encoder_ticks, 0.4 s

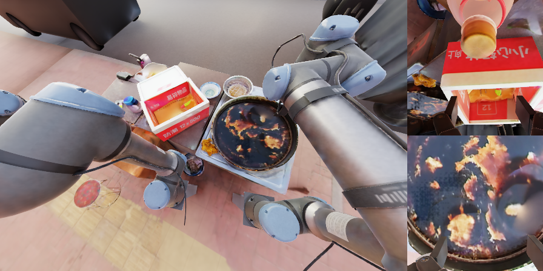R joints -72 -85 -102 -83 90 -72, 475 -239 285, 0 0 -100, 100 -2 0, 87. L joints -9 -98 -91 -113 65 -37, 307 613 290, 36 -52 -77, 82 57 0, 66. Camera 82 2 767, 38 15 -91, 17 -98 -9
1227,1077,890,1103,3075,1228,87,1950,938,1017,762,2783,1623,66

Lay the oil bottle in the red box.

1227,1077,890,1103,3075,1228,87,2040,846,1089,688,2806,1743,66
